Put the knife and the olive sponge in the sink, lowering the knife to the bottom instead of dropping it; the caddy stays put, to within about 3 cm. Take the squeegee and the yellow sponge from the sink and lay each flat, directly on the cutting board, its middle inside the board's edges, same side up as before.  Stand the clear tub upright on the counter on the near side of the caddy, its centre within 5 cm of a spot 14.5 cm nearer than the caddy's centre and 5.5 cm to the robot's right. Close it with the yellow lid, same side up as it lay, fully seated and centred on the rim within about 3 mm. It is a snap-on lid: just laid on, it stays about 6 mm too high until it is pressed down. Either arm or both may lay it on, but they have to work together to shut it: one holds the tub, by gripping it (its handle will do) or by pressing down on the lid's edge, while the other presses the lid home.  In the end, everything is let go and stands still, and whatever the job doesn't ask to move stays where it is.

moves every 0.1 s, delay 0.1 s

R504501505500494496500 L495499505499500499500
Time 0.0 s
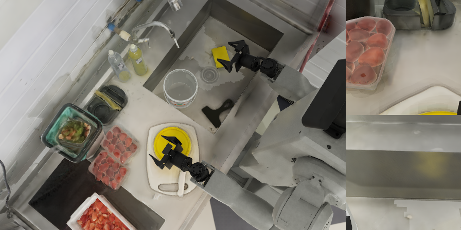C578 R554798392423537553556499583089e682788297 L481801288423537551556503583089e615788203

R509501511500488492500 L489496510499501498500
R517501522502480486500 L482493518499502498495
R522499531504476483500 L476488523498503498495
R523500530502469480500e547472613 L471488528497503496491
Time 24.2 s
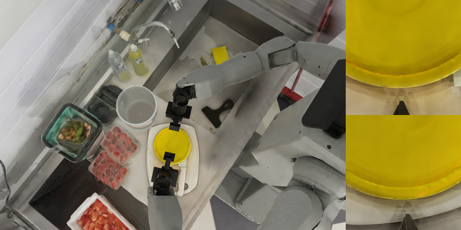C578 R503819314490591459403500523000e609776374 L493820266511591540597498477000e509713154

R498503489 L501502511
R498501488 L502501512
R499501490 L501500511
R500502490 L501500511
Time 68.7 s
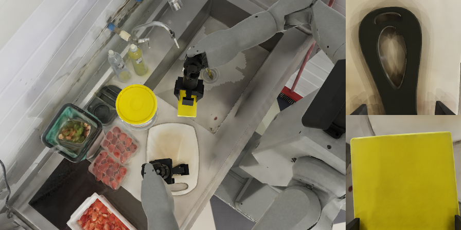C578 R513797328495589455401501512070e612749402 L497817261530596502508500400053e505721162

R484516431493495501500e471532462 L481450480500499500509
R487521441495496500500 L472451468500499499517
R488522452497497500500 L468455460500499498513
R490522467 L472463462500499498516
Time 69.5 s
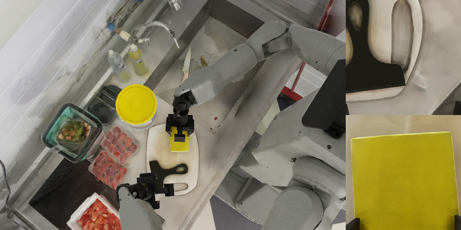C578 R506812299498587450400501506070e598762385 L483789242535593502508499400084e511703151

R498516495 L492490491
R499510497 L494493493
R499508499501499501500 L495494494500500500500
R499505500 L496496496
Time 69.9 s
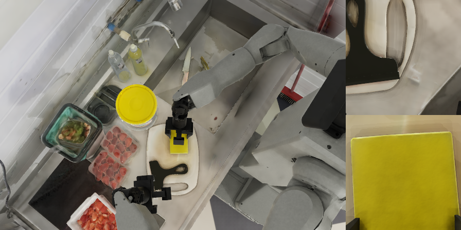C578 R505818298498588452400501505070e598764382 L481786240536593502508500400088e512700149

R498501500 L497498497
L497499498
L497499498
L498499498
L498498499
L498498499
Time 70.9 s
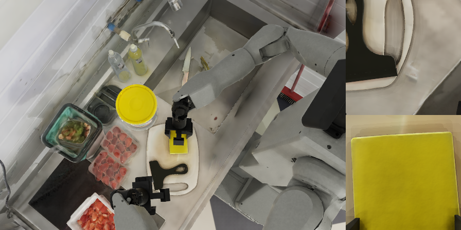C578 R505818298498588452400500505076e597764382 L480785239536593503508500400088e512700149

R500500500500500500514
hold
hold
hold
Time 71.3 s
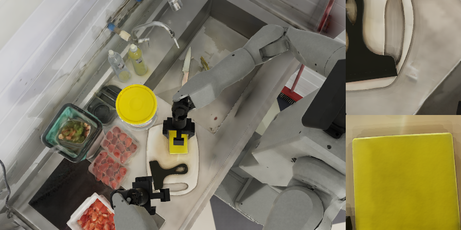C578 R505818298498588452400500505088e598763383 L480785239536593502508500400088e512700149

hold
R501489501
R502477502
R513463511502502499500
R522454520503504500500
R533459532504506500500
R542470538505507499500
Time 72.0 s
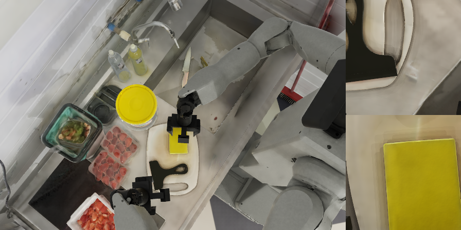C578 R511805301496589455400500508088e601760389 L480785239536593502508500400088e512700149

R543478536505506498500
R540482531504505498500
R528485524503504499500e530492517
R521488517503503500500e523495511
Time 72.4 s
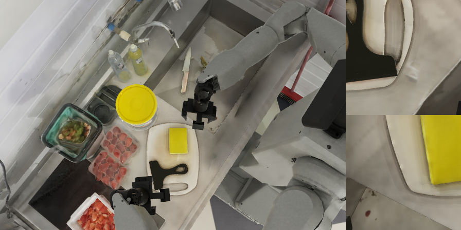C578 R526796314495592460401501515088e614754400 L480785239536593502508500400088e512700149

R513491511502503501500
R512495507
R510498505
R507499505501501499500
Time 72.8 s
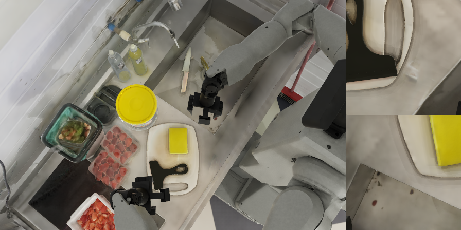C578 R530792318493592463402499518088e620752403 L480785239536593502508500400088e512700149

R505499502
R502499501
hold
hold
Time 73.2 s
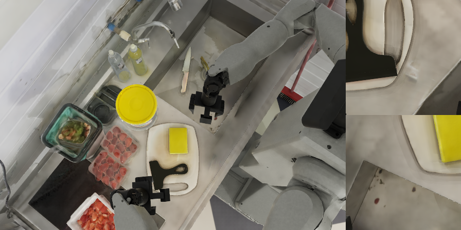C578 R531792318493593463402500519088e621752404 L480785239536593502508500400088e512700149

hold
hold
hold
hold
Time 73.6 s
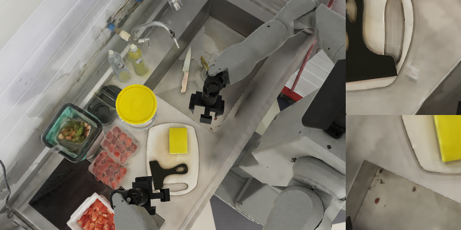C578 R531792319493593463402500519088e621752404 L480785239536593502508500400088e512700149

hold
hold
hold
hold
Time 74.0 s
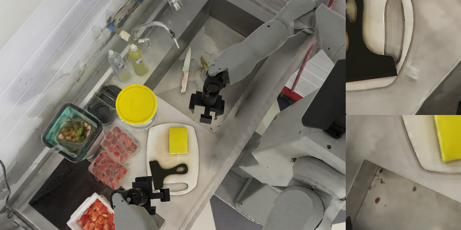C578 R531792319493593463402500519088e621752404 L480785239536593502508500400088e512700149

hold
hold
hold
hold
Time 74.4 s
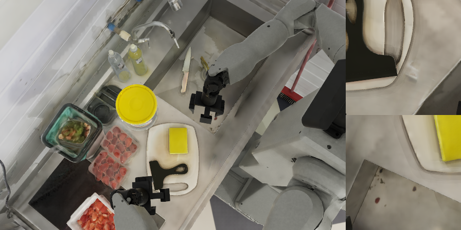C578 R531792319493593463402500519088e621752404 L480785239536593502508500400088e512700149

done
